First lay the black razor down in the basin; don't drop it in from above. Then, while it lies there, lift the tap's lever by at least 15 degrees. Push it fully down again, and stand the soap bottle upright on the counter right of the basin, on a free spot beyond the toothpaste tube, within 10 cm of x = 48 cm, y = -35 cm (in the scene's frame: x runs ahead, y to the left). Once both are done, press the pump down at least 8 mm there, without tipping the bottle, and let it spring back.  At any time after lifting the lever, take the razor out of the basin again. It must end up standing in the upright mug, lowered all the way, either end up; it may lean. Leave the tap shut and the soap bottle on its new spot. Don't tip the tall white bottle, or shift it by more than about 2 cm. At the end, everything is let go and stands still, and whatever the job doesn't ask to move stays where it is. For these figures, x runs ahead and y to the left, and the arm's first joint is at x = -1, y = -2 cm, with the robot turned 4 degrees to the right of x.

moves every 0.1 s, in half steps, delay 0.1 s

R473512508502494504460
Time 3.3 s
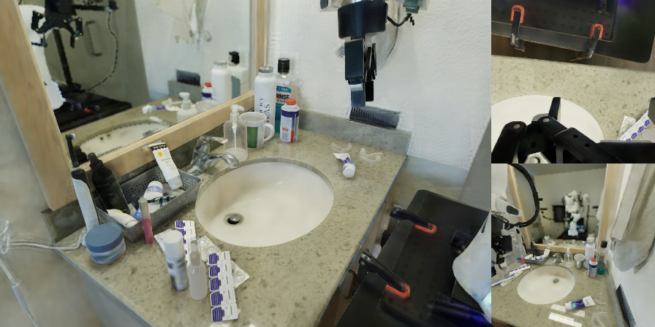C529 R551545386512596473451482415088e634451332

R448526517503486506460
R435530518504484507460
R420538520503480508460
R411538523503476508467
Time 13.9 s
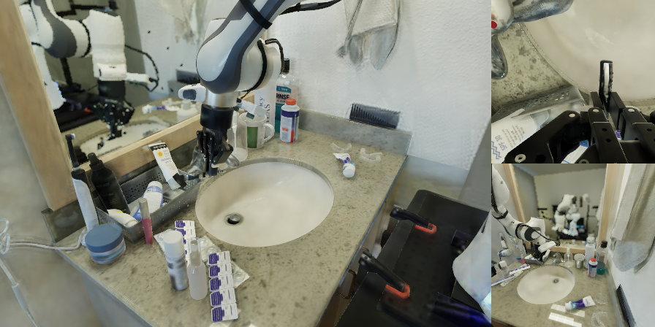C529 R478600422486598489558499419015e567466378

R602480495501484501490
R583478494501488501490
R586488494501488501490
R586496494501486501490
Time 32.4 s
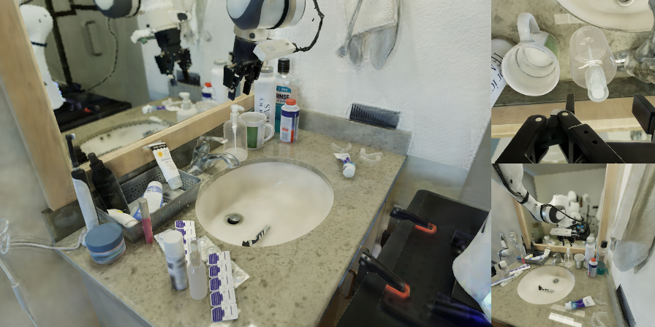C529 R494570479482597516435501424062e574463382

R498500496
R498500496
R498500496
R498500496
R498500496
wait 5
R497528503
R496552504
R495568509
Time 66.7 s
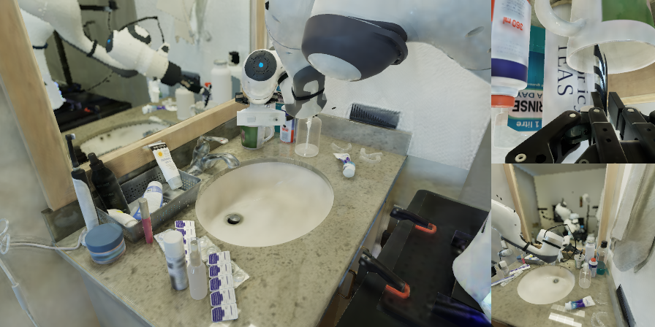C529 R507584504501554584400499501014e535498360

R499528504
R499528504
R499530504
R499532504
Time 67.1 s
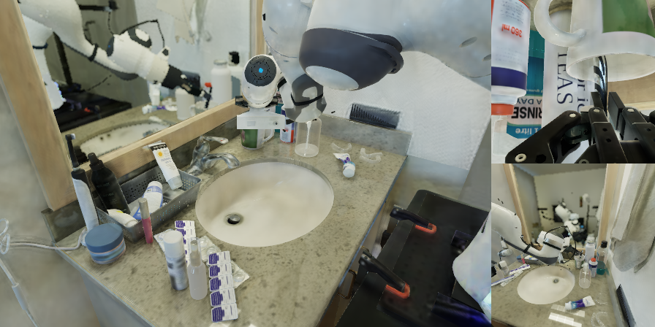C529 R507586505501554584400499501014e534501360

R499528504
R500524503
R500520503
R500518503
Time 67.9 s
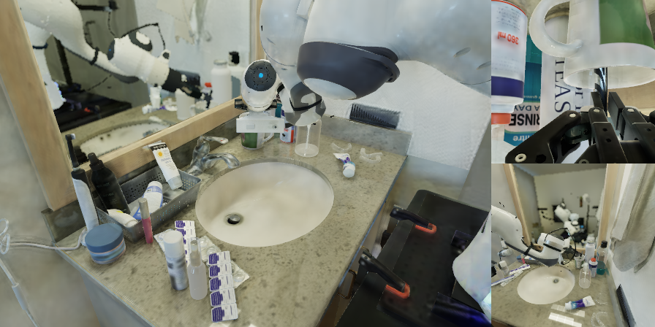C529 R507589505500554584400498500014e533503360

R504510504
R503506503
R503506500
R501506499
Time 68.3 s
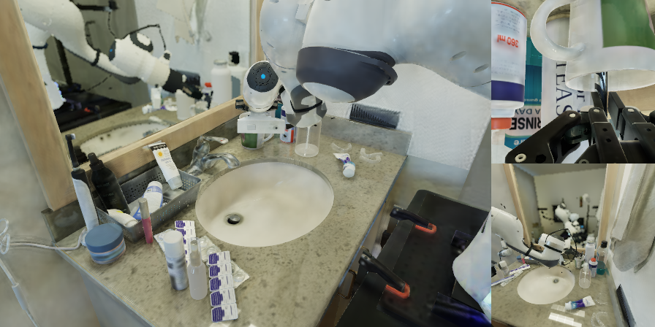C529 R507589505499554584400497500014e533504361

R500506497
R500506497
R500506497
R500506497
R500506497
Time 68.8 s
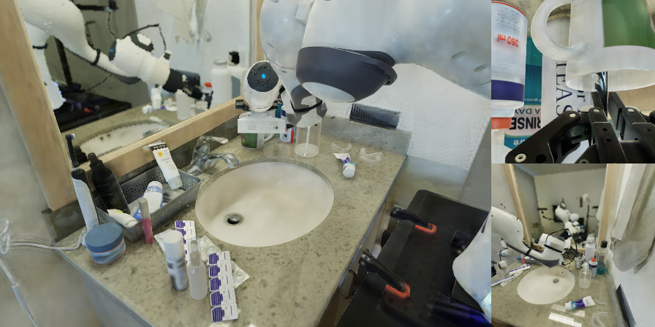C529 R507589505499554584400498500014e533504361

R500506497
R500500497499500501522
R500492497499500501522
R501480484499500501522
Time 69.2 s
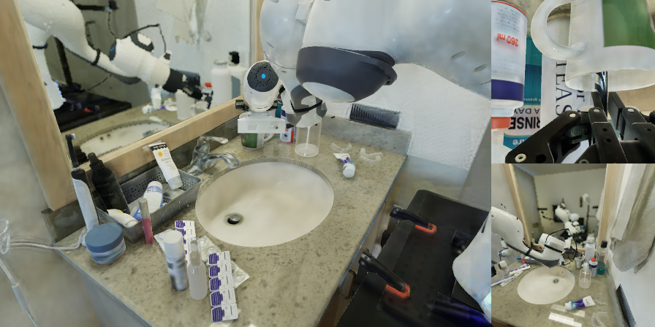C529 R507589505499554584400498500015e533504361

R501468470499500501520
R502436441499502501511
R504408409
R508388391
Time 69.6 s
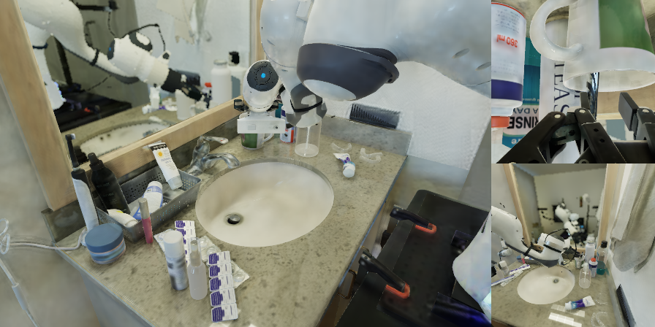C529 R507589504498554584400498499036e533504360

R516386382
R525418408497506500500
R530450437496506499500
R532474464496506499500
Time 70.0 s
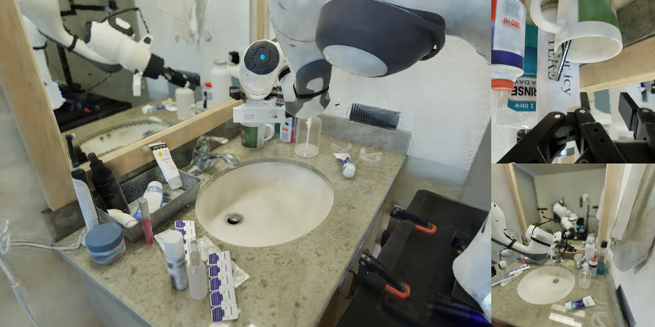C529 R504575490496553585400497498036e536492346

R529482484
R524480490
R517478491
R513478490
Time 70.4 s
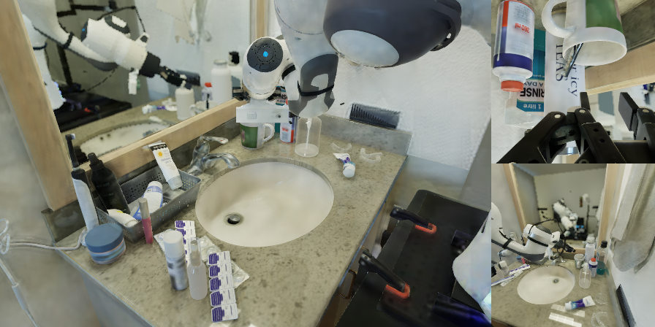C529 R506575488498555584400498499036e538489344

R507482490
R503490491
R500498494
hold
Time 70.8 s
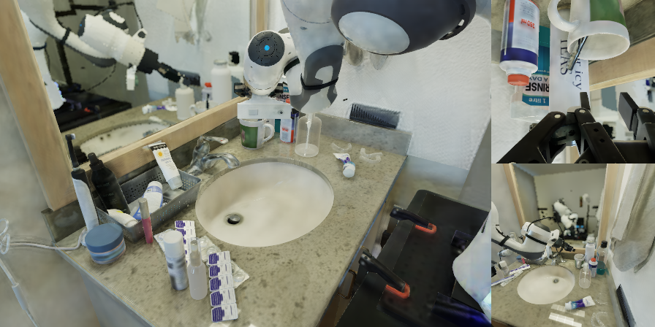C529 R508572487499555584400498500036e539486343

hold
R499502504
R499500504
R499500504
R499500504
R499500504
R499500504
R499500504
R499500504
R499500504
R499500504
R499500504
R499500504
R499500504
R496500504
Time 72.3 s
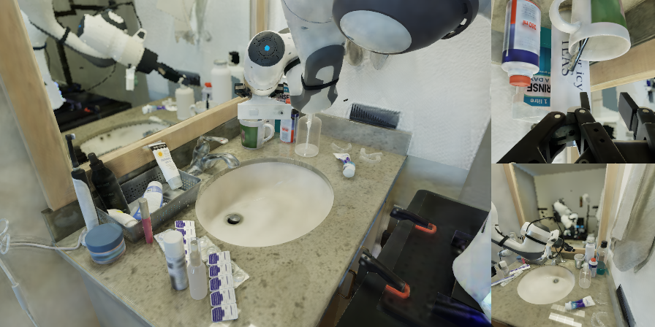C529 R508572487499555584400498500036e539486343

R496500504
R497500503
hold
hold
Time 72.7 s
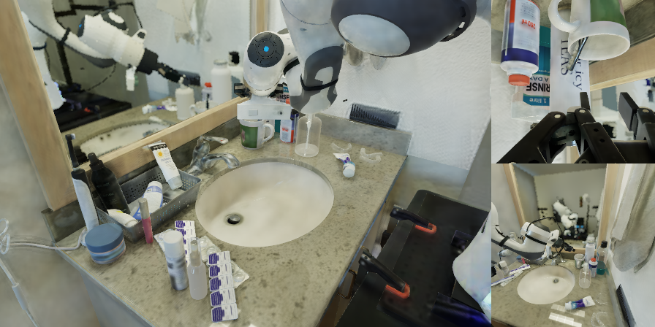C529 R508572487499554584400498500036e539487343

hold
hold
hold
hold
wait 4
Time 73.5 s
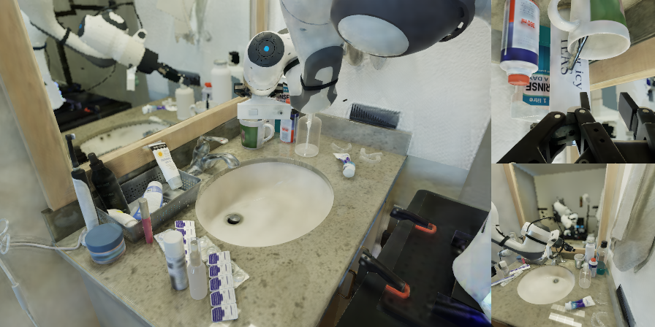C529 R508572487499554584400498500036e539487343

hold
hold
hold
hold
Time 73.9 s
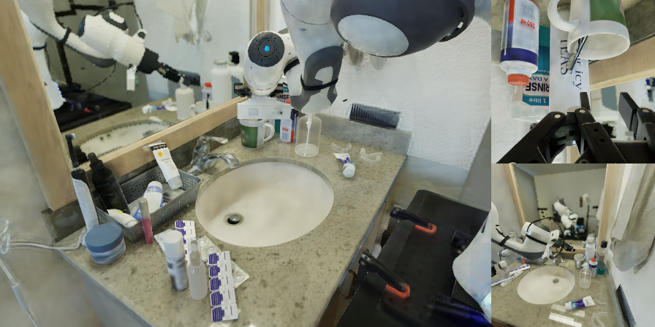C529 R508572487499554584400498500036e539487343

hold
hold
hold
hold
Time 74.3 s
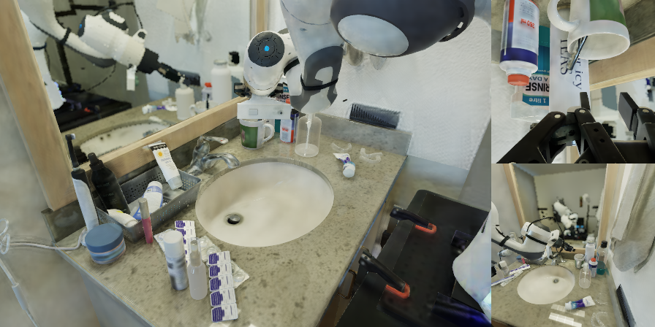C529 R508572487499554584400498500036e539487343

done
